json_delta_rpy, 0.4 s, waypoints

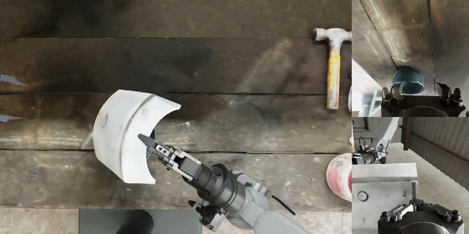R 402 -136 277, 51 68 52, -15 -52 84, 2. L 476 143 154, -13 -72 -69, 99 -17 0, 71. Camera 415 -213 804, 4 4 -100, 0 -100 -4

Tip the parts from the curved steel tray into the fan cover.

{"right": {"position": {"x": -6.0, "y": -10.0, "z": -12.0}, "rotation": {"roll": 4.7, "pitch": -0.4, "yaw": 0.5}, "grip": 0.00}, "left": {"position": {"x": 0.5, "y": -0.3, "z": 0.3}, "rotation": {"roll": -0.3, "pitch": 0.1, "yaw": -0.2}}}
